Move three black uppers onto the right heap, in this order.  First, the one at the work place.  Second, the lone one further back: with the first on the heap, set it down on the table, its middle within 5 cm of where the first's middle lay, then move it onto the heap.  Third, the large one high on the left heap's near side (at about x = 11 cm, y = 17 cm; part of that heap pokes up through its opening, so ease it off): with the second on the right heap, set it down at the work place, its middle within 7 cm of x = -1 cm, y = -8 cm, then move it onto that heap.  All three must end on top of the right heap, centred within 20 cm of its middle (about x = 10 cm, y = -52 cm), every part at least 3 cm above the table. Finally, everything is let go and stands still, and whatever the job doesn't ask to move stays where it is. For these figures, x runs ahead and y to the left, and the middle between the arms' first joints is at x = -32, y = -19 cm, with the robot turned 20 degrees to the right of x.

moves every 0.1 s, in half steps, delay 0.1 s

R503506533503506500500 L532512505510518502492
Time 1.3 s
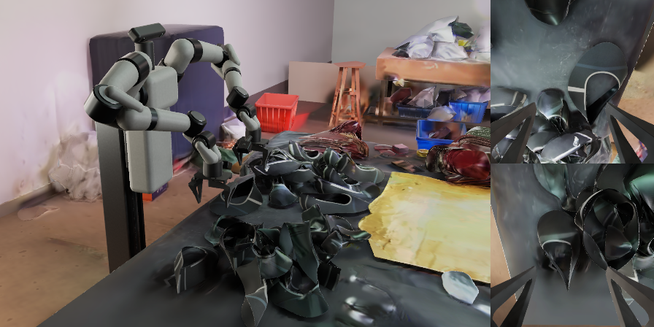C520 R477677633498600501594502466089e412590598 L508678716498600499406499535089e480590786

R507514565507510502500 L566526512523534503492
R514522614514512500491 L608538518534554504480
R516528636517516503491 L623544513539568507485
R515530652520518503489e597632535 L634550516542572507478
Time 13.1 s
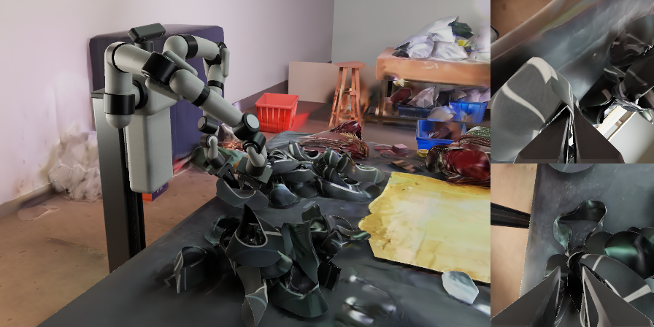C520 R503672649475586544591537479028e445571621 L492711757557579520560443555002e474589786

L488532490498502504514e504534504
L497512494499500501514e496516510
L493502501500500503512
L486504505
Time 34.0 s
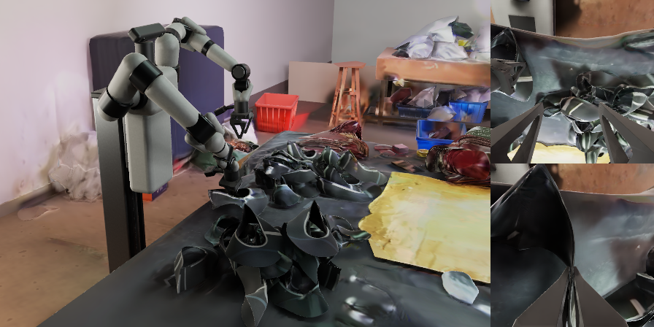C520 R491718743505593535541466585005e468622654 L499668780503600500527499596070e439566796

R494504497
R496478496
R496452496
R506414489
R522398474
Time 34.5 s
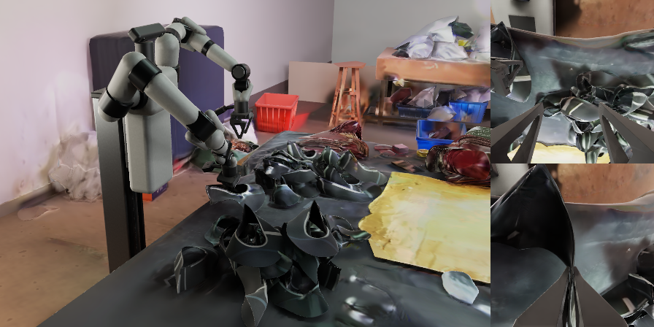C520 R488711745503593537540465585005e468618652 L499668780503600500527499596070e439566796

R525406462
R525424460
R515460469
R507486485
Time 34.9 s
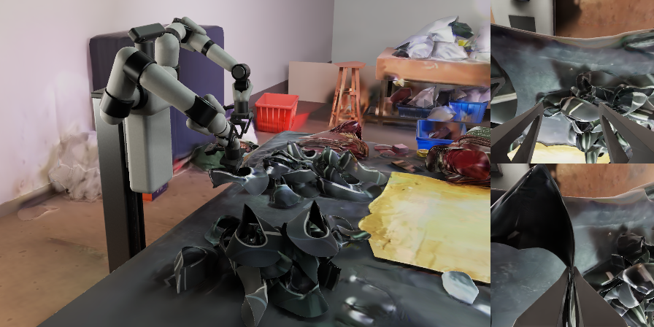C520 R493693739505593536541465584005e469606645 L499668780503600500527499596070e439566796

R497502494
R496502498
R496500498
R497502497
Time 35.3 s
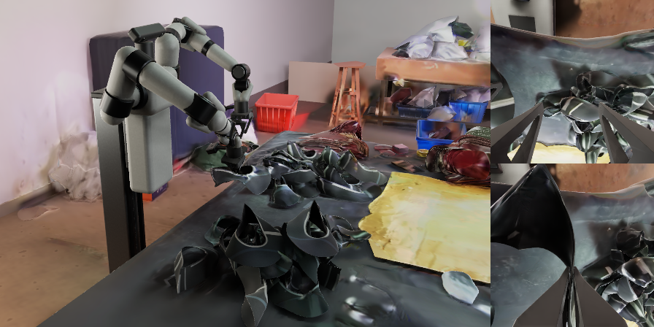C520 R493693739505593536541465584005e469605644 L499668780503600500527499596070e439566796

R496500498
hold
hold
hold
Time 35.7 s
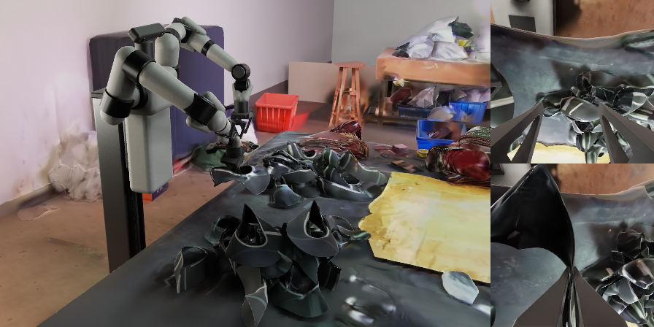C520 R493693739505593536541466585005e469605644 L499668780503600500527499596070e439566796

hold
R519480471501514499496
R534458443504528499496
R562434411506544494496
R572424396507552493496
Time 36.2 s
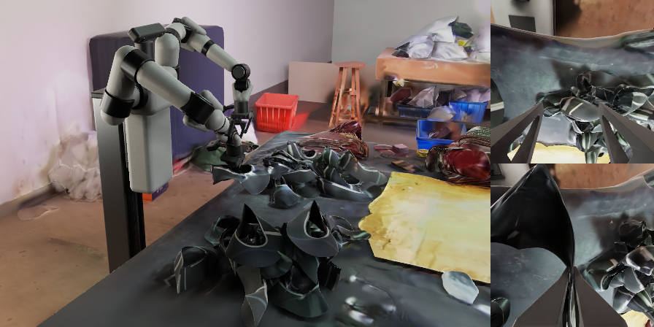C520 R497686730509593536554465576005e465601636 L499668780503600500527499596070e439566796

R571428386509554495496
R571436380509554495496
R570450373509554495496
R567458370509552495496
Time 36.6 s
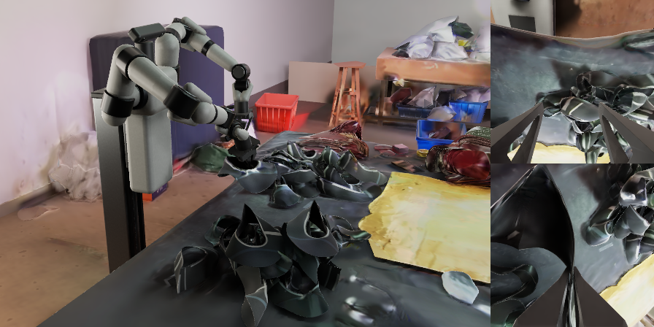C520 R508675710522591535575461554005e457594622 L499668780503600500527499596070e439566796

R564474364507552496496
R561482364506550494496
R560488366506548494496e447510456
R557494363507548496496e451516461
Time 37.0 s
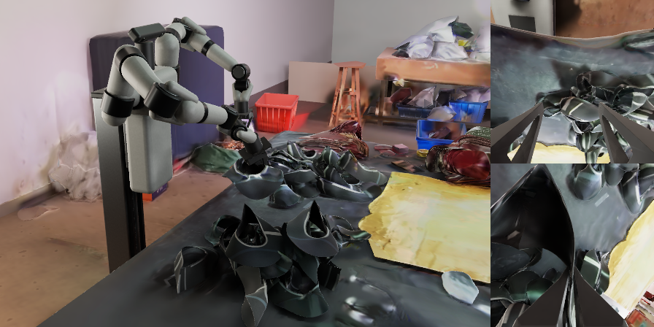C520 R521669681537588529588457520005e445591611 L499668780503600500527499596070e439566796

R556498358509550497496
R556500358507550496496
R559494359506550494496
R556494361507548496496
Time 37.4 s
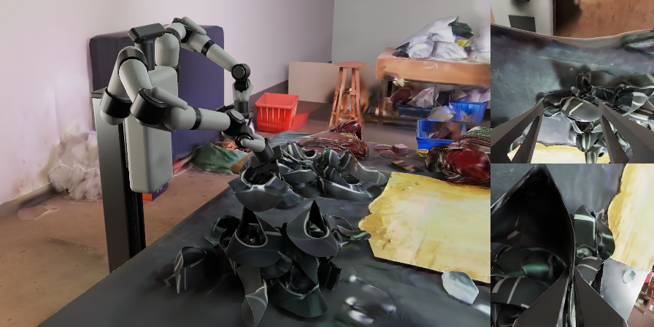C520 R532668655546586520589456488005e438594606 L499668780503600500527499596070e439566796

R551508368506546497496
R548522371504542496496
R526552420503524497496
R509574461501510499496
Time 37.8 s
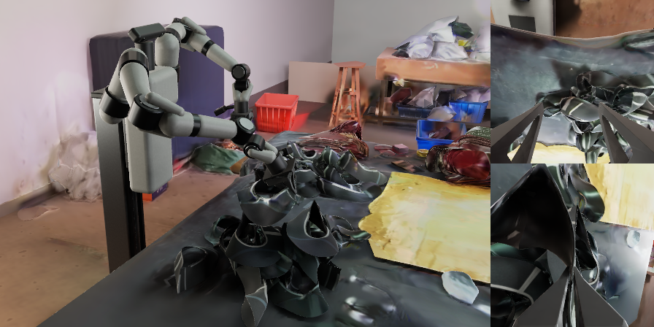C520 R540670632551585511582455464005e437597605 L499668780503600500527499596070e439566796

R503570497
R507552510
R507524504499500496521
R507506502499500496521
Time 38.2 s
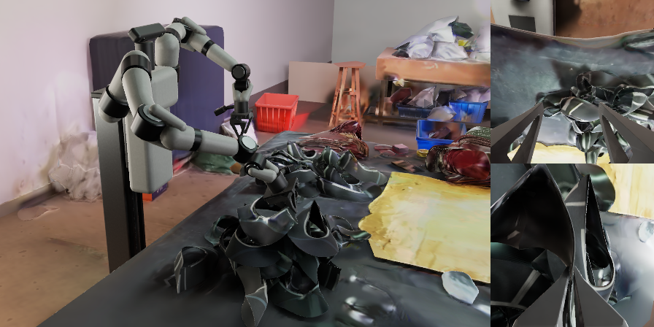C520 R540682630550586511582457461006e438604605 L499668780503600500527499596070e439566796

R506498500497500497517
R506498500
R506498500
hold
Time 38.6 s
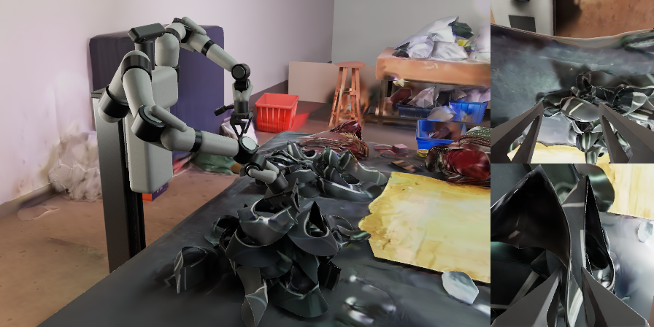C520 R541683630551585510581456462024e438604605 L499668780503600500527499596070e439566796

hold
R485470495
R466442494
R447400485499500499518
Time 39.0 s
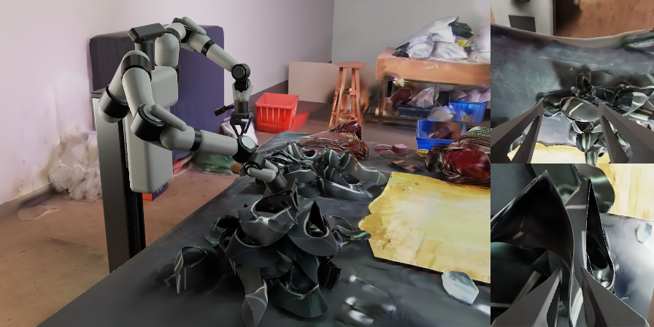C520 R539680631551585511582456463024e437602605 L499668780503600500527499596070e439566796

R434380472499502499518
R437392472499502499527
R447416473499504501518
R468460486498502504510
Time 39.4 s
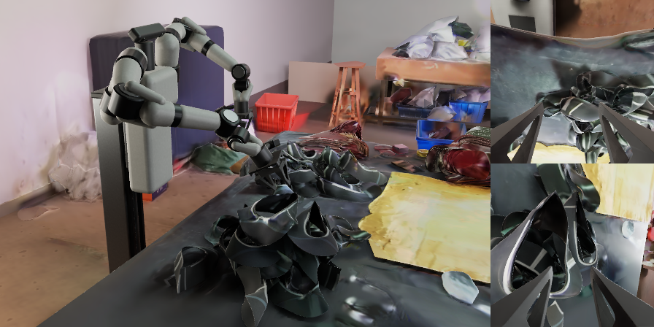C520 R528657627554584510580453463057e424587601 L499668780503600500527499596070e439566796

R483488497
R493502501e496508496
R494504500e496508496
R496502501
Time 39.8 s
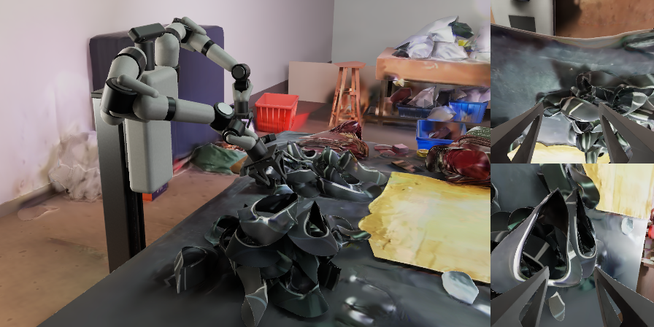C520 R526656627553584510581454463057e421584601 L499668780503600500527499596070e439566796

R494500497
R496502498
hold
hold
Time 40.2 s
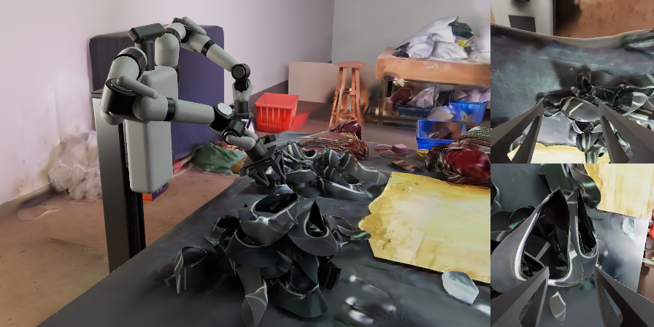C520 R526656627552585510581455463057e421585600 L499668780503600500527499596070e439566796

hold
hold
hold
hold
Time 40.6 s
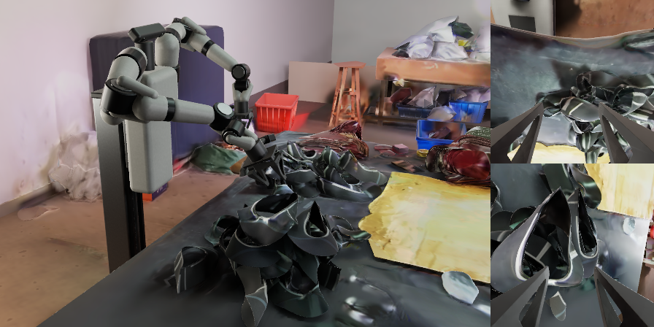C520 R525656627552585510581455463057e421585600 L499668780503600500527499596070e439566796

hold
hold
hold
hold
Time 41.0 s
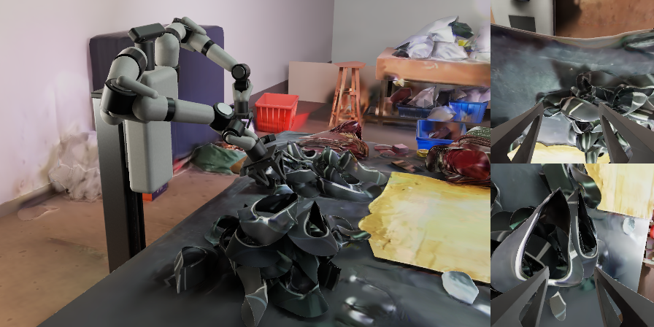C520 R525656627552585510581455463057e421585600 L499668780503600500527499596070e439566796

hold
hold
hold
hold
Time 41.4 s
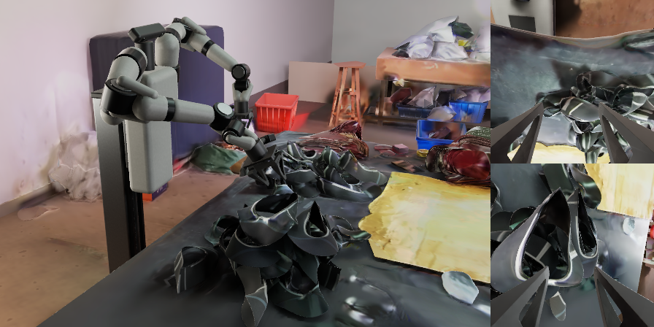C520 R525656627552585510581455463057e421585600 L499668780503600500527499596070e439566796

done
